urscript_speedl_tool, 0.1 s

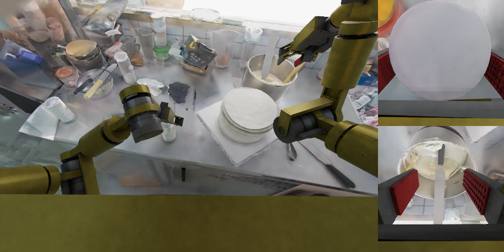R 389 379 535, 6 89 46, -99 0 14, 55. L -75 573 387, 9 90 42, 98 0 -22, 80. Base. Head 0 57. Camera 707, 2 84 54, 100 -3 0

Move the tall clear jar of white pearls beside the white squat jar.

speedl(in_tool([0.000, 0.000, 0.000, 0.00, 0.00, 0.00]), a=5) # right
rq_move(86) # right
speedl(in_tool([-0.053, 0.002, -0.144, 0.00, 0.00, 0.00]), a=5) # left
rq_move(1) # left
set_base([0.000, 0.000, 0.00])
set_head([0.00, 0.00])
